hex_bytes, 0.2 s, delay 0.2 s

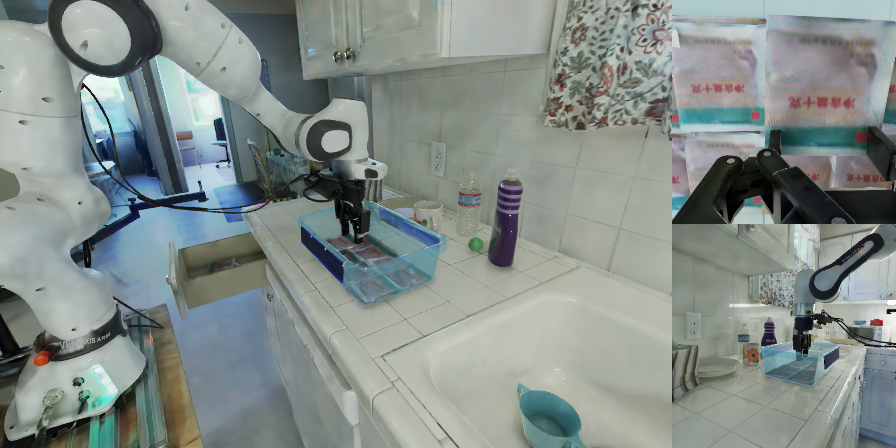R 16 370 788, -3 100 1, -46 -2 89, 65. Camera 438, -3 38 92, 100 7 0

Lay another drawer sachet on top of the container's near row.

7FE7FF8717FE7F27FF604
